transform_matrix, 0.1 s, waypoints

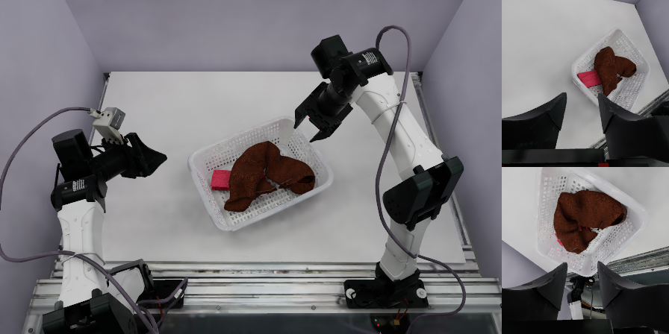R 340 -102 254, 24 17 -96, -62 -73 -28, 45. L 280 268 235, 76 -53 -39, -35 -83 44, 45. Camera -166 32 953, 50 0 -87, 0 -100 0
right matrix: 0.750 -0.618 0.235 0.340 -0.658 -0.735 0.165 -0.102 0.071 -0.279 -0.958 0.254; gripper: 0.045
left matrix: 0.553 -0.350 0.756 0.280 0.196 -0.827 -0.527 0.268 0.810 0.439 -0.389 0.235; gripper: 0.045

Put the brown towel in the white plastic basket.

done
